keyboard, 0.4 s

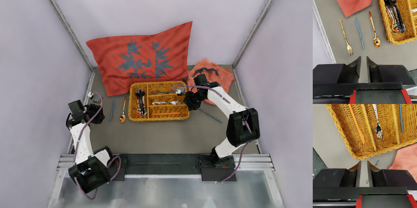R 173 850 465, -47 87 13, 32 2 95, 19. L -355 826 402, 19 71 68, 97 -1 -26, 18. Camera 963, -3 86 50, 100 4 0

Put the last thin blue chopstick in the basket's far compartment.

R> d45 f5 s1 e6 x1 L> x1
